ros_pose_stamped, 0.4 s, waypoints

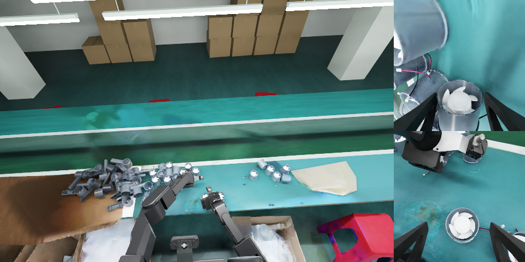R 461 -106 93, 70 34 -62, 41 -91 -5, 76. L 621 25 34, 44 16 -88, -89 -6 -46, 60. Camera -75 -53 1267, 69 -1 -72, -5 -100 -3
right_pose: {position: {x: 0.4613, y: -0.1056, z: 0.0932}, orientation: {x: -0.883, y: -0.177, z: -0.421, w: 0.110}}
right_gripper: {position: 0.0761}
left_pose: {position: {x: 0.6207, y: 0.0250, z: 0.0342}, orientation: {x: -0.719, y: 0.651, z: -0.116, w: 0.214}}
left_gripper: {position: 0.0597}

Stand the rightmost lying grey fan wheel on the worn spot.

right_pose: {position: {x: 0.4439, y: -0.1278, z: 0.1229}, orientation: {x: -0.785, y: -0.262, z: -0.516, w: 0.221}}
right_gripper: {position: 0.0776}
left_pose: {position: {x: 0.6241, y: 0.0238, z: 0.0311}, orientation: {x: -0.716, y: 0.653, z: -0.117, w: 0.217}}
left_gripper: {position: 0.0604}
